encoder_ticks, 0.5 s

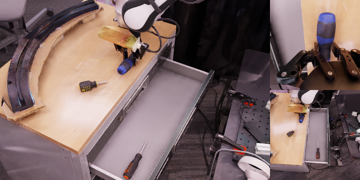R joints 14 22 -14 -117 9 137 90, 590 4 20, -3 0 -100, 99 -11 -3, 36. Camera 199 846 827, 28 -63 -72, -91 -41 0
2207,2300,1887,717,2149,3604,3074,36

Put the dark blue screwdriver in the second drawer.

2203,2282,1891,713,2146,3605,3075,0
